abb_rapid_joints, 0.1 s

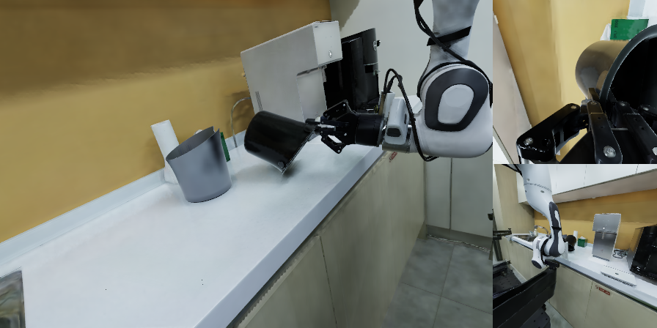R joints -40 23 10 -153 135 82 89, 538 -78 512, 94 26 23, 22 6 -97, 12. Camera 190 458 656, 72 -61 -31, -69 -68 -25
MoveAbsJ [-39.5,23.4,10.0,-153.0,134.8,82.0,89.5], vmax, fine, tool0;
g_MoveTo 11.8;

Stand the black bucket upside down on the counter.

MoveAbsJ [-39.8,21.5,9.7,-154.5,134.0,84.1,90.4], vmax, fine, tool0;
g_MoveTo 25.2;
